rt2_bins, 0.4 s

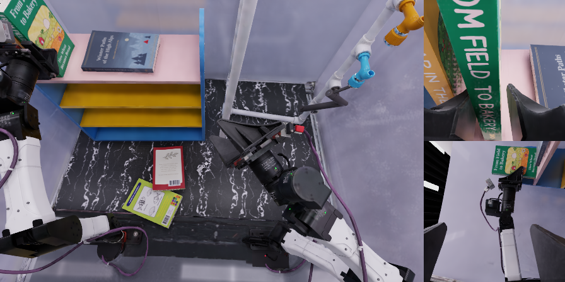R 192 -60 496, 77 61 20, 14 14 -98, 96. L 420 413 480, 100 7 5, 7 -100 0, 34. Camera -28 -41 903, 44 0 -90, 4 -100 2

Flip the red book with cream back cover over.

0 128 128 128 128 128 128 9 103 124 128 128 129 128 151
